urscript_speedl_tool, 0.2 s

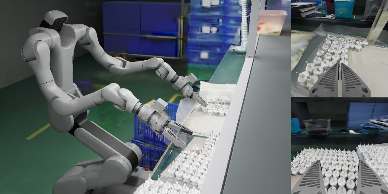R 181 666 1288, 84 44 -32, -36 1 -93, 119. L 370 750 1917, 77 64 -9, -12 0 -99, 7. Base. Camera 808, 0 34 94, 100 0 0

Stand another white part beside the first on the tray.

speedl(in_tool([0.000, 0.000, 0.000, 0.00, 0.00, 0.00]), a=5) # right
rq_move(2) # right
speedl(in_tool([0.084, 0.060, -0.107, 0.02, -0.01, 0.00]), a=5) # left
rq_move(247) # left
set_base([0.000, 0.000, 0.00])
